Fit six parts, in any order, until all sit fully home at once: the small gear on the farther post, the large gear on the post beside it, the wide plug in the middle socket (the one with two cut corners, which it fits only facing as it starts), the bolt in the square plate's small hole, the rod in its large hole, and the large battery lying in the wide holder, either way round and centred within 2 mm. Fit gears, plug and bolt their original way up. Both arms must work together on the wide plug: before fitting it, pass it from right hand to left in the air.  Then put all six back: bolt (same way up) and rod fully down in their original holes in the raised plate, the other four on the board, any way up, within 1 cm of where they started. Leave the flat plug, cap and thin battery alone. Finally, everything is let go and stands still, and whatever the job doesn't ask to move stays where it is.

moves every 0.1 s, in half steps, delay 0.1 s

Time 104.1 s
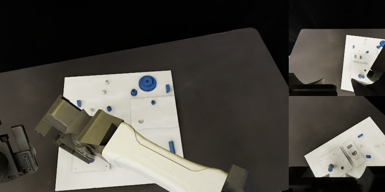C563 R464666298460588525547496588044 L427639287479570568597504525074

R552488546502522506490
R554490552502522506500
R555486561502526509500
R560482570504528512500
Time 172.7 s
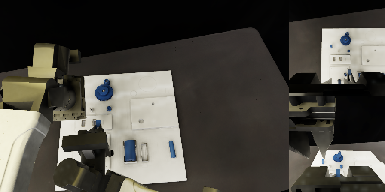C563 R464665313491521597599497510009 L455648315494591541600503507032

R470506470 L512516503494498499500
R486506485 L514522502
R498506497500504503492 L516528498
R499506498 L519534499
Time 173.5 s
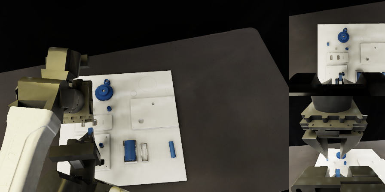C563 R460666309492522597600497508009 L458653314495593537600503507032

R496500498 L510520507
L510516510
L508508511506498501500
L506500511507498502500
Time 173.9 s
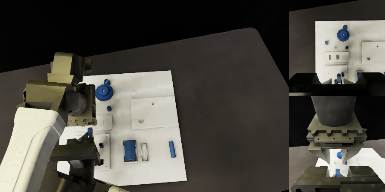C563 R459666309493522597600499508009 L460657313495594535600503507032

L503496510508498501500
L501496512507498502500
L500496510506498501500
L502494509506498501500
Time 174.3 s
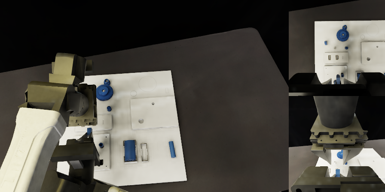C563 R459666309492522597600499508009 L460658313495593535600503506032

L500494507506498501500
L499496506
L500496503
hold
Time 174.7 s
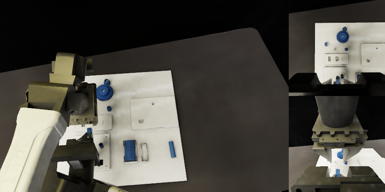C563 R459666309492522597600499508009 L460657315494593537600503507032

L500496497
L500496497
L500496497
L500494497
L500494497
L499496498
hold
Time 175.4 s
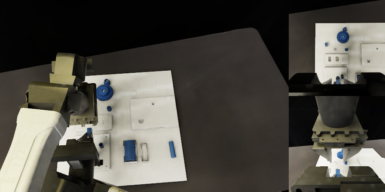C563 R459666309492522597600499508009 L460657315494592538600503508032

hold
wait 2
L500512497
L502524496
L503522498
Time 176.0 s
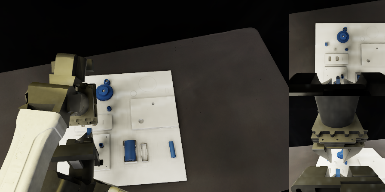C563 R459666309492522597600499508009 L460658314494593537600503508032

L504520502
L505516506
L505514506
L504512505
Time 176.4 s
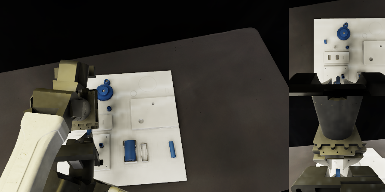C563 R459666309492522597600499508009 L460663312494593535600504507032

L505510506506500498500
L504506505506500498500
L504506505
L504508505
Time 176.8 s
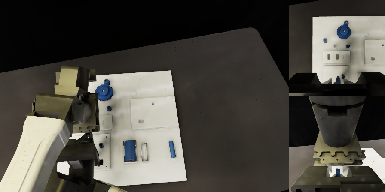C563 R459666309492522597600499508009 L460665311494593536600504507032

L505506506
L505502506
L504498509
L505498506
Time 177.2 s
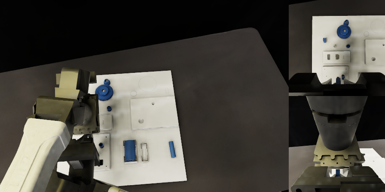C563 R459666309492522597600499508009 L460666311494593537600504507032

L504498505
L504498505
L502498503
hold
